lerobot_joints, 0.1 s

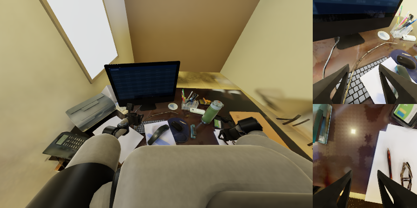R joints 37 49 38 -140 1 89 -56, 309 -399 106, 18 8 -98, 11 -99 -6, 49. L joints 36 46 11 -142 42 31 -6, 452 177 163, 78 -42 -46, -36 -91 21, 57. Torso joints 708. Base. Camera 62 60 682, 70 -1 -72, -1 -100 1
{"right_j1.pos": 37.1, "right_j2.pos": 49.2, "right_j3.pos": 37.9, "right_j4.pos": -140.5, "right_j5.pos": 1.1, "right_j6.pos": 88.9, "right_j7.pos": -56.4, "right_grip.pos": 55, "left_j1.pos": 35.6, "left_j2.pos": 45.7, "left_j3.pos": 11.3, "left_j4.pos": -141.9, "left_j5.pos": 42.1, "left_j6.pos": 31.4, "left_j7.pos": -6.3, "left_grip.pos": 64, "t1.pos": 708.0, "forward.pos": 0.0, "left.pos": 0.0, "turn_left.pos": 0.0}

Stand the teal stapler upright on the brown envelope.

{"right_j1.pos": 36.5, "right_j2.pos": 40.5, "right_j3.pos": 34.7, "right_j4.pos": -146.7, "right_j5.pos": 14.2, "right_j6.pos": 88.9, "right_j7.pos": -34.2, "right_grip.pos": 57, "left_j1.pos": 35.6, "left_j2.pos": 45.7, "left_j3.pos": 11.3, "left_j4.pos": -141.9, "left_j5.pos": 42.1, "left_j6.pos": 31.4, "left_j7.pos": -6.3, "left_grip.pos": 65, "t1.pos": 709.1, "forward.pos": 0.0, "left.pos": 0.0, "turn_left.pos": 0.0}
